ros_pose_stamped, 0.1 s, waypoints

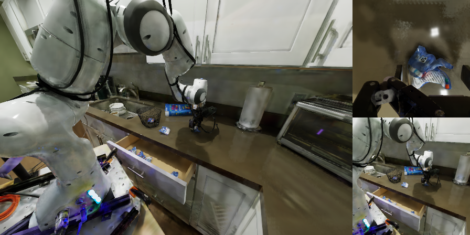R 627 -42 18, 0 0 -100, -100 -8 0, 82. Camera 50 -421 448, 63 63 -45, 71 -70 1
pose: {position: {x: 0.6268, y: -0.0419, z: 0.0178}, orientation: {x: 0.734, y: -0.680, z: -0.002, w: 0.001}}
gripper: {position: 0.0817}

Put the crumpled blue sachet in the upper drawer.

pose: {position: {x: 0.6269, y: -0.0409, z: 0.0164}, orientation: {x: 0.730, y: -0.683, z: -0.003, w: 0.002}}
gripper: {position: 0.0814}
